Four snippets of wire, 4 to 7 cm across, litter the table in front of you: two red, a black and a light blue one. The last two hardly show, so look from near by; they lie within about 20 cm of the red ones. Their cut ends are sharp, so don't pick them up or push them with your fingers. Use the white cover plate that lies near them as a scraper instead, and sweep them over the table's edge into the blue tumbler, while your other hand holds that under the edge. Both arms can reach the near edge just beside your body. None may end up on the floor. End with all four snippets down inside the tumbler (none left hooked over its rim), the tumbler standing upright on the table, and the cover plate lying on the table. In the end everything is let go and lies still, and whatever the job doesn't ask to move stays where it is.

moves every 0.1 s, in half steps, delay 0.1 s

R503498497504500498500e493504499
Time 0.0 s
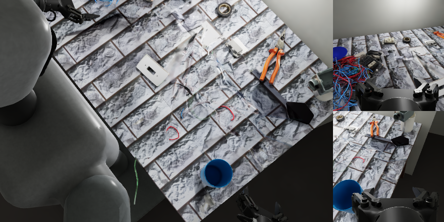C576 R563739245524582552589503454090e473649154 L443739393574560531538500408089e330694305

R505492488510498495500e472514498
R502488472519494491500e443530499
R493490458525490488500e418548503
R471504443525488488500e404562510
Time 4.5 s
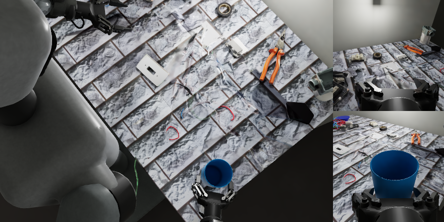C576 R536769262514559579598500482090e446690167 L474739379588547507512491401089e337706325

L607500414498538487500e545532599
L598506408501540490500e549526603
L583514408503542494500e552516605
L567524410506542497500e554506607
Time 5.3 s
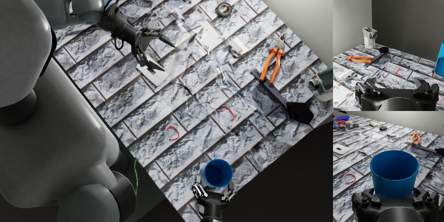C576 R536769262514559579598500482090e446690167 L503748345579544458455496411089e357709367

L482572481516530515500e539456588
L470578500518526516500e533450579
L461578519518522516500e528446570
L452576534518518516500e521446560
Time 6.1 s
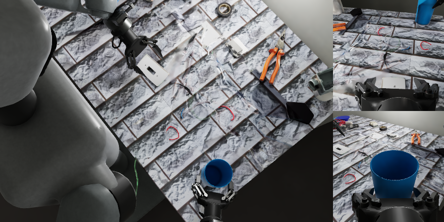C576 R536769262514559579598500482090e446690167 L487775353554569452433501426089e366690392

L453540554512504514500e504462522
L461530545509504511500e501470517
L469522534507502507500e500478511
L482512522e497486506
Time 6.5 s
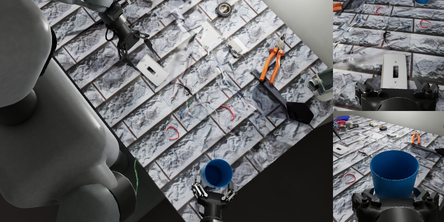C576 R536769262514559579598500482090e446690167 L479782361547576456431501427089e366684396

L492504509e500494503
L499500504
hold
hold
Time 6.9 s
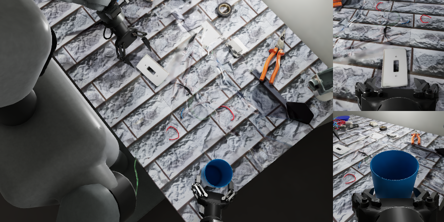C576 R536769262514559579598500482090e446690167 L478782362547577456431501428089e366683396

hold
R500500500500500500460 L500504500
R500500500500500500460 L500506500
R500500500500500500460 L500508497
R500500500500500500460 L500510494
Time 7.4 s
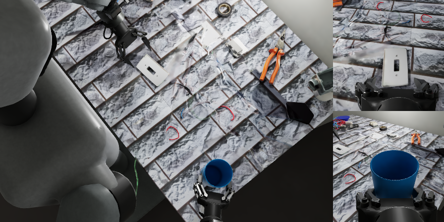C576 R536769262514559579598500482079e446690167 L478783363547577457431501427089e366683396

R500500500500500500460 L500508494
R500500500500500500460 L497508494
L498510496
L498512493
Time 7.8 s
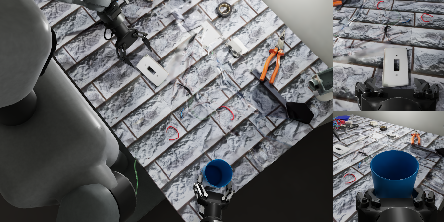C576 R536769262514559579598500482079e446690167 L478784362547577457431502427089e367683396

L498512493
L497508494
L498508496
L498508496
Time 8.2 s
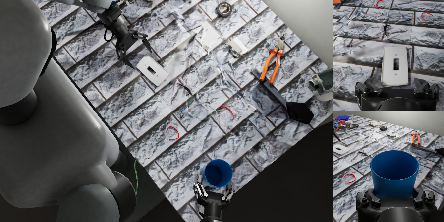C576 R536769262514559579598500482079e446690167 L478785362547577457431501427089e367684396

L498510493
L498512493
L498508493
L497506494
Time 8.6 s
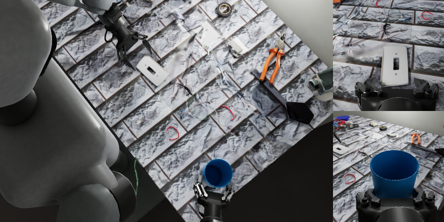C576 R536769262514559579598500482079e446690167 L478787362547577457431501427089e367685396

L497506497
L497508497
L498508496
L498508496
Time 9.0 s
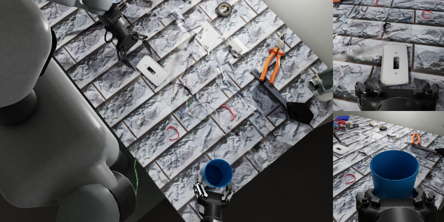C576 R536769262514559579598500482079e446690167 L478787362547577457431501427089e368685396

L498508496
L498510496
L497508494
L496510496
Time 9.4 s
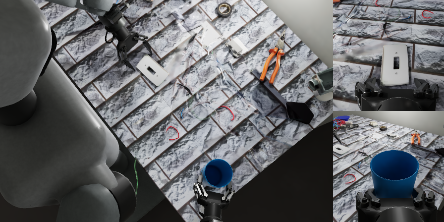C576 R536769262514559579598500482079e446690167 L478788361548576456431502427089e368686396

L500500500
hold
hold
hold
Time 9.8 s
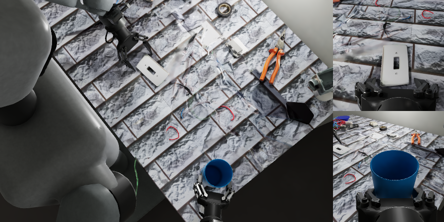C576 R536769262514559579598500482079e446690167 L478788361547576456431501427090e368686396

hold
L501496499
L501492499
L501492499
L501494501
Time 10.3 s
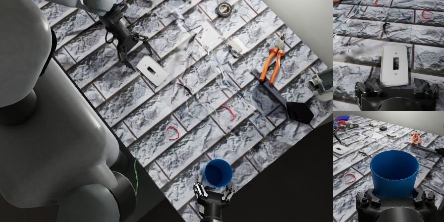C576 R536769262514559579598500482079e446690167 L478787361547577456431501428090e368686396

hold
hold
hold
hold
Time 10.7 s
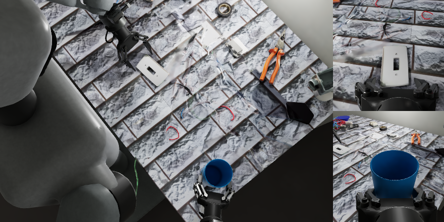C576 R536769262514559579598500482079e445689167 L478787361547577456431501427090e368685396

R500482500
R501464499
R500438500
R499424499
R500448500
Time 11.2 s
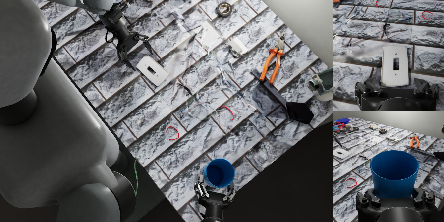C576 R536758262514559579598501482079e445687166 L478787361547577456431501427090e368685396

R499482499
hold
hold
L500500500500500500460
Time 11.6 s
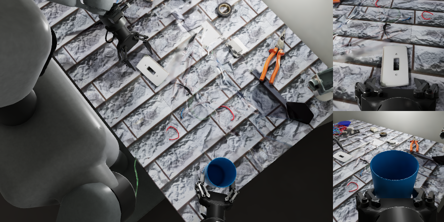C576 R536756262514559579598500482079e444685165 L478787361547577456431501427090e368685396

L500500500500500500460
L500500500500500500460
L500500500500500500460
L500500500500500500460
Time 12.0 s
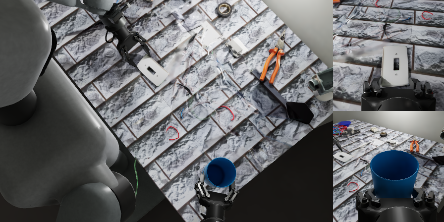C576 R536756262514559579598500483079e444685165 L478787361547577456431501427065e368685396

L500500500500500500460
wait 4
R491502495e492496500
R462510479501498501490e466482504
R423522459503498503490e433462511
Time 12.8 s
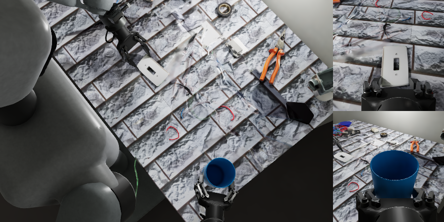C576 R533756261513558580599500484079e439682166 L478787361547577456431501427065e368685396

R389530438502498504490e406442519
R361530421500498506490e389424529
R348524414499498504490e388412538
R348516414494498503490e396408545
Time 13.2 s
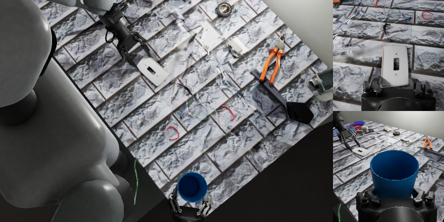C576 R508760249509557582599500489079e423671171 L478787361547577456431501427065e368685396

R361506423494498503490e411412549
R387498439494498503490e435428544
R429500459e459452530
R469502480e482478513
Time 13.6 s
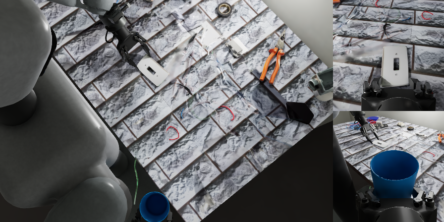C576 R486759238507559580600500491079e410658178 L478787361547577456431501427065e368685396

R493502493
hold
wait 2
R501512499e501506499
R505538494501504499490e510524493
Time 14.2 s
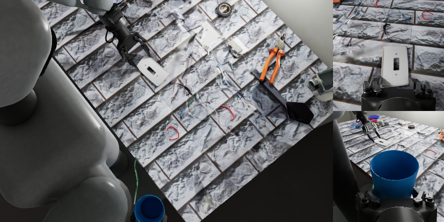C576 R485760237507559580600501491079e409658178 L478787361547577456431501427065e368685396

R512574492504506498490e524550486
R511608494504508501490e537574480
R510634501504506501490e549590480
R505648507e560598482
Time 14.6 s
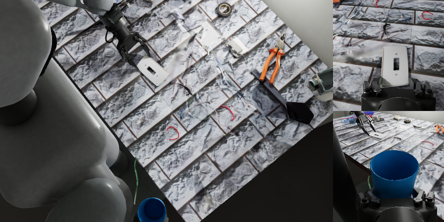C576 R487776235511558581599500486079e413666176 L478787361547577456431501427065e368685396

R499654510e569600484
R496648513500496503490e573594489
R492634512497492503490e573584494
R498612509497492500490e568570497
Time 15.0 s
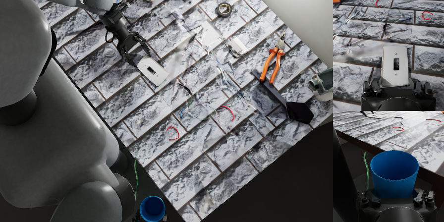C576 R485808236510558581599501487079e426685174 L478787361547577456431501427065e368685396

R499584504497492500490e555552499
R500552500497494500490e535532500
R503522500e517514499
R503506500
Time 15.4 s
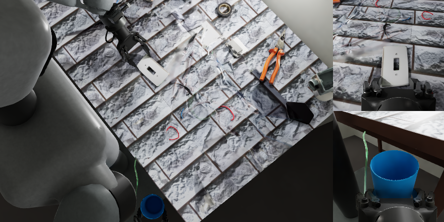C576 R485820237507559580600501491079e434693174 L478787361547577456431501427065e368685396

hold
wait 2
R493504548500496500490e493510510
R481504638500488500490e480528531
R483490675504488498490e473536541
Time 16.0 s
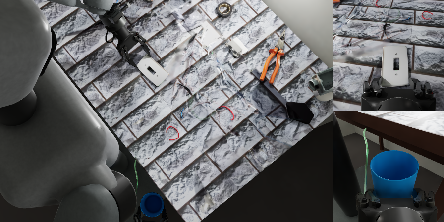C576 R483821242504562579600501493079e434694175 L478787361547577456431501427065e368685396

R498480618508494497490e483524528
R503492535
hold
hold
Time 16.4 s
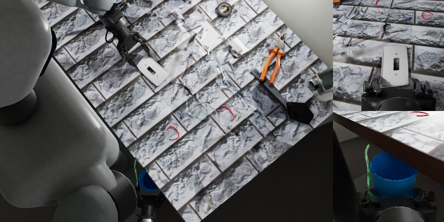C576 R482820260502559581600500498079e431699179 L478787361547577456431501427065e368685396

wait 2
L499498480501502501490
L501494460501504501490
L505494436501508501490
L504496425501508501490
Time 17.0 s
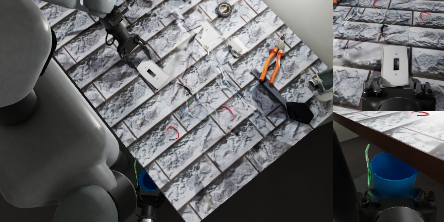C576 R482820260502559581600501498079e431699179 L479786356545578457430502429065e369687396

L505498418499510501490
L502500418497510500490
L501502446499506499490
L499502448500506500490
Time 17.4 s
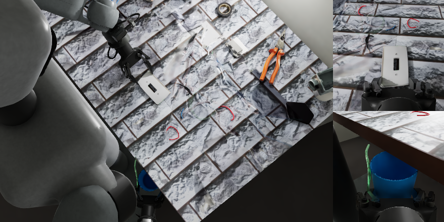C576 R482820260502559581600501498079e431699179 L480786342543578454426502433065e371690395

L502502436500506500490
L502498445497506500490
L499502445499506501490
L503504438500506500490
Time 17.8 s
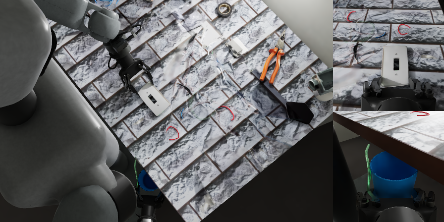C576 R482820260502559581600501498079e431699179 L480786334541579454424502435065e374694394

L502498445499506499490
L503504459
L510510460500504500490
L516506450
